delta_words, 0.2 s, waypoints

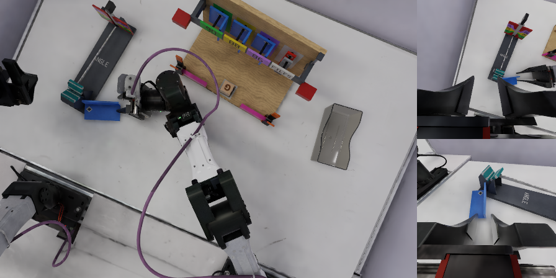R -242 838 124, -99 15 2, 3 8 100, 33. L -414 663 162, 11 64 76, 99 0 -14, 60. Camera 865, 0 100 3, 100 0 0

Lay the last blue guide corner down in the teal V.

R left 5 up 7 away 3 tipaway 3 open 1 L right 0 tipaway 0 open 1
